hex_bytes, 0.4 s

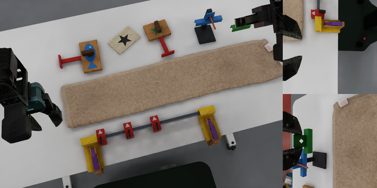R 336 708 509, -11 88 47, -97 0 -23, 29. L -265 714 163, 6 97 -23, -97 0 -26, 41. Camera 856, 0 94 34, 100 0 0

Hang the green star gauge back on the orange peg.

8E2A3A7718308A182DFFF8008008008008008008E6
